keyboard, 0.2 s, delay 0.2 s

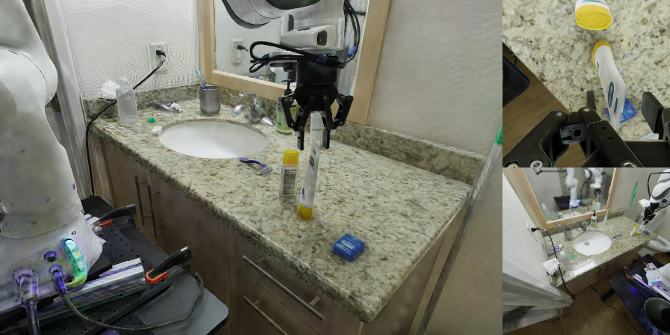R 127 228 565, 3 98 -18, 99 0 14, 48. Camera 388, 1 45 89, 100 -2 0

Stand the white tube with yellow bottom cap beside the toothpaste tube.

> f6 s1
